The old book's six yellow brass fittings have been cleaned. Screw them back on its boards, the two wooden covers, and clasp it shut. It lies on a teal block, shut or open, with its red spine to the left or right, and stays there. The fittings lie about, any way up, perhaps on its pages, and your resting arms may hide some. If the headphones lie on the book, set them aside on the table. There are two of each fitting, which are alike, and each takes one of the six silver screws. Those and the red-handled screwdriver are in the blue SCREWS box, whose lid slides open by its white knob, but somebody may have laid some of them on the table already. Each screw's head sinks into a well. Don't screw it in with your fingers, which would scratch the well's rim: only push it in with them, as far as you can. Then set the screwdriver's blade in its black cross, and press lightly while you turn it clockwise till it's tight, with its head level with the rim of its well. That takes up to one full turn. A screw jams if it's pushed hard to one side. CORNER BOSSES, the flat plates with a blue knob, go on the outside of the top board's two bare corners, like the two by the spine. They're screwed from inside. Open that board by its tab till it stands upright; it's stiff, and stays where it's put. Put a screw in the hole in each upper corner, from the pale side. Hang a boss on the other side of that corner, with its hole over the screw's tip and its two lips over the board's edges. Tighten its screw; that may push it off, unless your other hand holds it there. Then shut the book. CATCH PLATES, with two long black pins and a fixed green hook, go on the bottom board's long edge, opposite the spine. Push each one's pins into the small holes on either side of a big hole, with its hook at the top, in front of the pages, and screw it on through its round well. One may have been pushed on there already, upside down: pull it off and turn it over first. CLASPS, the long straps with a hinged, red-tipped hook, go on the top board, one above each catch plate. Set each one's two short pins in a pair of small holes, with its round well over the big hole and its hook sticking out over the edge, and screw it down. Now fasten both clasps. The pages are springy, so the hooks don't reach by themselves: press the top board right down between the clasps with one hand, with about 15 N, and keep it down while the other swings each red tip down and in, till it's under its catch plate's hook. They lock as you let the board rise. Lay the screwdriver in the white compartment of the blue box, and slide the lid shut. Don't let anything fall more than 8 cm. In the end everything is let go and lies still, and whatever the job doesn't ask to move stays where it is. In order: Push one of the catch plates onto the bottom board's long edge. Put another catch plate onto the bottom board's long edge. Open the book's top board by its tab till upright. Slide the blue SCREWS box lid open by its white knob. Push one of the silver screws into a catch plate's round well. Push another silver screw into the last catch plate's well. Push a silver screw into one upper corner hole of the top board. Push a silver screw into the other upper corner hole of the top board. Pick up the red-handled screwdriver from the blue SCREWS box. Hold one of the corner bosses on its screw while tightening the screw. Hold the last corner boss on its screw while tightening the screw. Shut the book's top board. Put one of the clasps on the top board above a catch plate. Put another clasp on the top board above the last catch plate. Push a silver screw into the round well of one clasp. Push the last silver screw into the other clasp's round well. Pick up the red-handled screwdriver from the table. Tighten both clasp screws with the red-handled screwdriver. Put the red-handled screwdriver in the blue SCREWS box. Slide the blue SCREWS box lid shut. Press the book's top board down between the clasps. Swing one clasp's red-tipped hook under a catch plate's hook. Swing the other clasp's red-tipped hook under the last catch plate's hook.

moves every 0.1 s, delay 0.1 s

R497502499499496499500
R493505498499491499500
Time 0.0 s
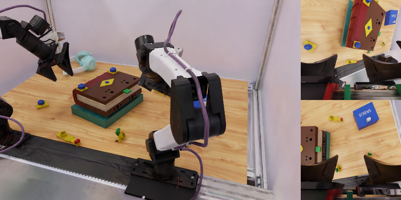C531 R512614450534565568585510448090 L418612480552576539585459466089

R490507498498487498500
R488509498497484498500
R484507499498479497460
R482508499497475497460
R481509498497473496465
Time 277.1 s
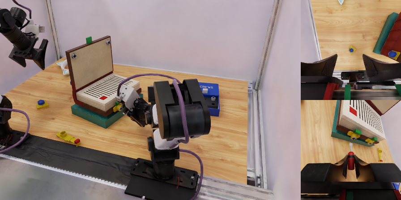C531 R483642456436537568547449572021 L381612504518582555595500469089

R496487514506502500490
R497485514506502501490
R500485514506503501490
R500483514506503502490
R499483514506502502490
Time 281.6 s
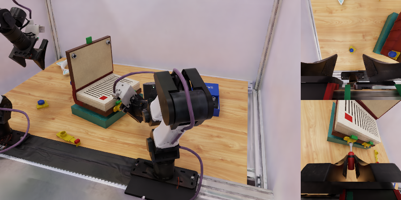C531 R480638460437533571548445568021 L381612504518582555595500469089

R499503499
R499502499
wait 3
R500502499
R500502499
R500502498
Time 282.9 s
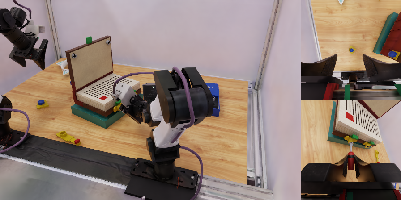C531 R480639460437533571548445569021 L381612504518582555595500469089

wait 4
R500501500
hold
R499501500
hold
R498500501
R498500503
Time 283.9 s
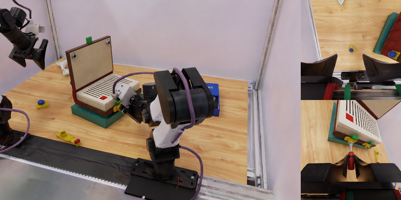C531 R480639459437533570548445569021 L381612504518582555595500469089

R498500503
R498499504
R498498504
R498498503
R499498503
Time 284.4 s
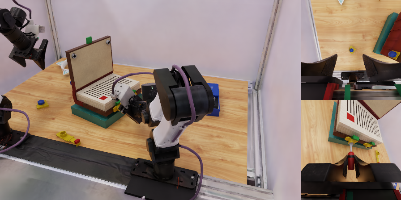C531 R479639460437533570548445569021 L381612504518582555595500469089

R499498502
R499498502
R499498502
R499498502
R499498502
R500498502
R500498502
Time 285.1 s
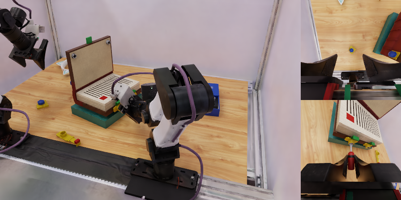C531 R479639460437533570548446569021 L381612504518582555595500469089

R500498501
R500498501
hold
hold
hold
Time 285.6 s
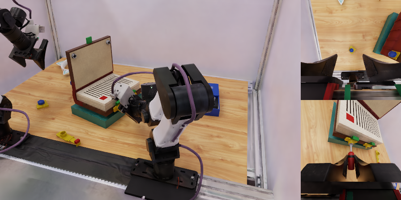C531 R479639460437534570548446569021 L381612504518582555595500469089

R501500500497499502490
R500501501493498505490
R499503502489497507490
R497505502487497509490
R497503501484497511490
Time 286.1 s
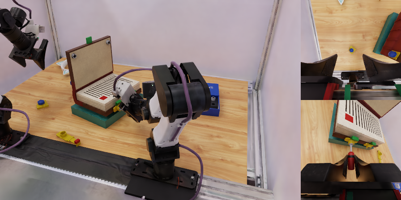C531 R479640461435536567550454573021 L381612504518582555595500469089

R497499500482498514490
R498497498479497516490
R499497496477498517490
R499497496477498517490
R497498494476497518490
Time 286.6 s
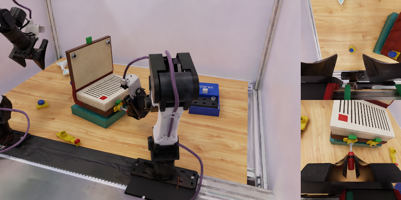C531 R480640462429540557555482581021 L381612504518582555595500469089

R496499496476497518490
R494499497476497518490
R494499497476498518490
R495498497477498518490
R496497497478498518490
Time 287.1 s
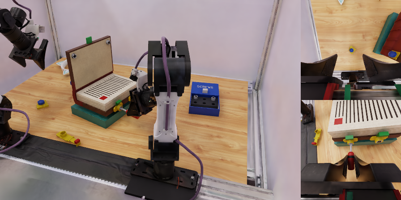C531 R479640462421541545556519581021 L381612504518582555595500469089

R497496498478498518490
R499496498478498518490
R499495498478498518490
R499495498479498518490
R499495498479498518490
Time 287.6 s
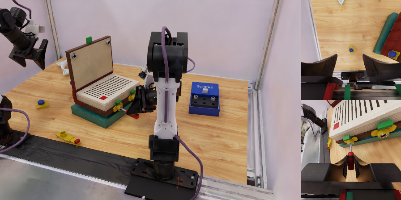C531 R479641462413536534549552570021 L381612504518582555595500469089

R500495498479499518490
R500494499478499518490
R500494499478499518490
R500494500478499519490
R499496500480499518490
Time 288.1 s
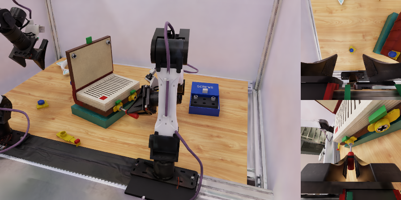C531 R479641462407528525537576553021 L381612504518582555595500469089

R499498501481499516490
R499498501488499511490
R500497501494500507490
R502497501500500503490
R502498501
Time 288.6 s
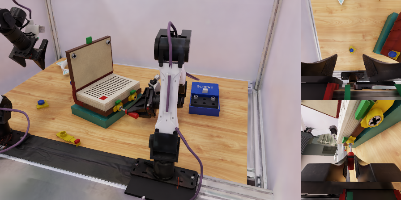C531 R479641462404519520525590535021 L381612504518582555595500469089

R500500500500500500490
hold
hold
hold
hold
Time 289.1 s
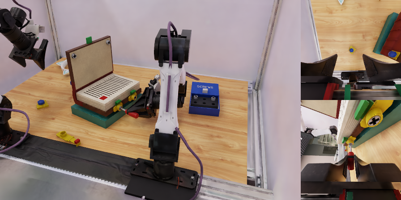C531 R479641462404520520526591534021 L381612504518582555595500469089

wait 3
R499502497505499497490
R497504495508499494490
R506503492508500494490
R514502492507501494490
R518502490503501497490
R515501491
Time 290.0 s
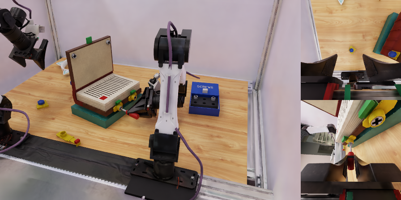C531 R481641461405522522529586541021 L381612504518582555595500469089

R509501488505499497490
R502501484511498495490
R498499484515497492490
R496497485518498489490
R497496491521499487490
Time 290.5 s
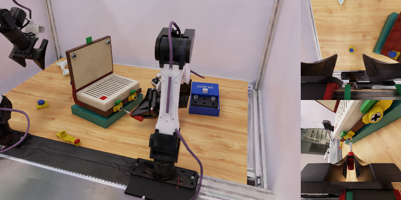C531 R484642459407527525536577553021 L381612504518582555595500469089

R499498495522499487490
R499500496520500487490
R499502497519500487490
R499503495520500486490
R499502496521500486490
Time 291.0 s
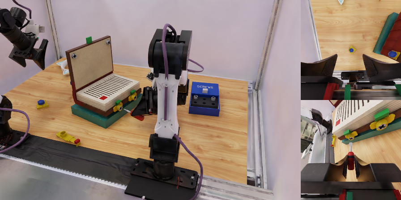C531 R484640458412534534547550573021 L381612504518582555595500469089

R500503497521500485490
R500503497521501485490
R500504498521501485490
R501504498522501485490
R501504499522500485490
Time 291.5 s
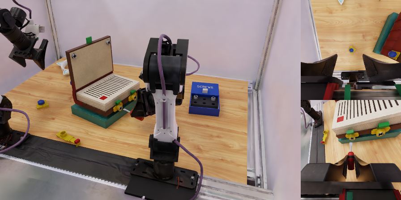C531 R484639458418538543554523581021 L381612504518582555595500469089

R502504499522501484490
R502505499522501484490
R503505499522501484490
R503505500523501484490
R504505500523501484490
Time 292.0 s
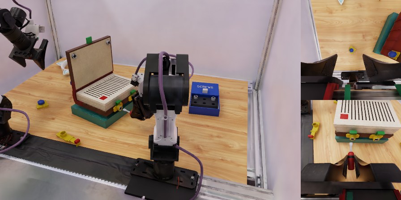C531 R483639457426538555555488583021 L381612504518582555595500469089

R504504500523502484490
R504503501523502484490
R504501503523502484490
R504500505522502485490
R505500505515503489490
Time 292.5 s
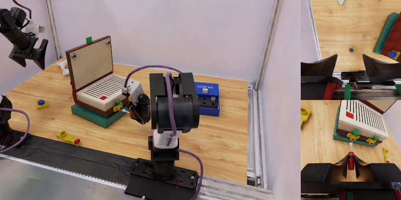C531 R483639456431534564549457576021 L381612504518582555595500469089

R505501504510503492490
R505501503505503495490
R504504501503502497490
R503506499
R502506498
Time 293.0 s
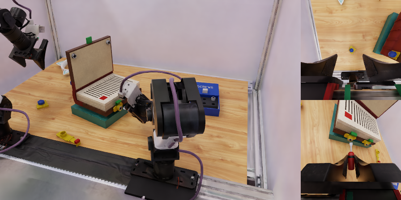C531 R484638458434532568548448571021 L381612504518582555595500469089

R502506498
R501503499
hold
hold
hold
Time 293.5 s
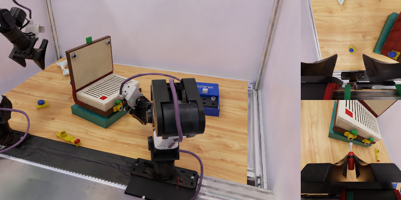C531 R484639457435532569548447570021 L381612504518582555595500469089

hold
R496498503
R494496506499499501490
R493494508
R496491509
R496488509
R495487509503501501490
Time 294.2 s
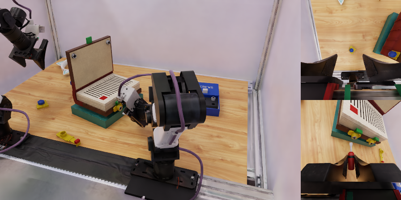C531 R483642457434536566546450573021 L381612504518582555595500469089

R494489508503501501490
R496491508
R498490508502502502490
R499490508501502502490
R498489508501502503490
